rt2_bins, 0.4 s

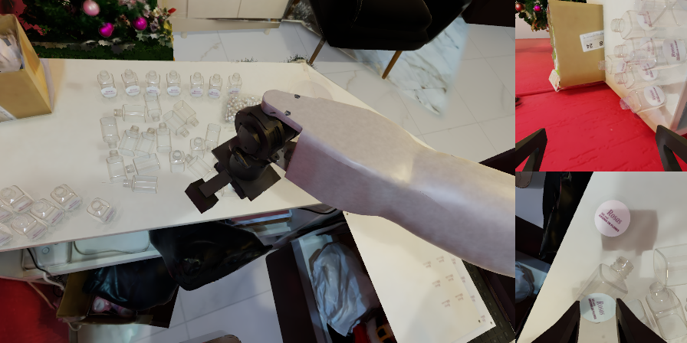R 503 -191 48, 1 1 -100, 90 43 1, 28. L 444 239 114, 93 0 -37, -37 -1 -93, 89. Camera 330 -54 551, 34 -33 -88, -25 -94 25

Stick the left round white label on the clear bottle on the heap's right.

0 119 131 129 128 128 216 188 128 128 128 128 128 128 2
